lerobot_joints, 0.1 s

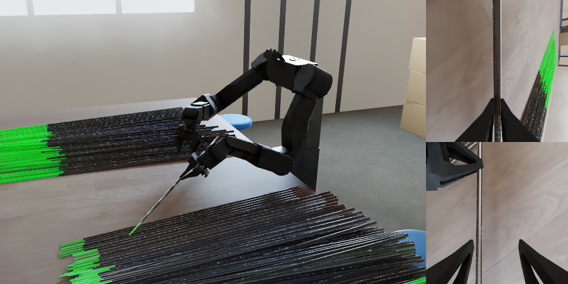R joints -57 6 62 -74 -50 -3 70, 529 87 149, 30 40 -86, 80 -60 0, 56. L joints 27 -5 0 87 58 51 -45, 579 217 103, 76 -24 -60, 50 -39 78, 8. Camera 987 1688 805, -32 -88 -34, -94 34 0
{"right_j1.pos": -56.5, "right_j2.pos": 6.2, "right_j3.pos": 62.0, "right_j4.pos": -74.4, "right_j5.pos": -50.3, "right_j6.pos": -2.9, "right_j7.pos": 70.4, "right_grip.pos": 56, "left_j1.pos": 27.2, "left_j2.pos": -5.1, "left_j3.pos": -0.3, "left_j4.pos": 86.9, "left_j5.pos": 58.0, "left_j6.pos": 50.7, "left_j7.pos": -45.3, "left_grip.pos": 8}

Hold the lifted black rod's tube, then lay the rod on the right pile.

{"right_j1.pos": -57.4, "right_j2.pos": 2.7, "right_j3.pos": 63.3, "right_j4.pos": -71.2, "right_j5.pos": -50.5, "right_j6.pos": -0.9, "right_j7.pos": 69.5, "right_grip.pos": 56, "left_j1.pos": 25.9, "left_j2.pos": -2.4, "left_j3.pos": 2.1, "left_j4.pos": 88.8, "left_j5.pos": 58.7, "left_j6.pos": 49.9, "left_j7.pos": -43.1, "left_grip.pos": 0}
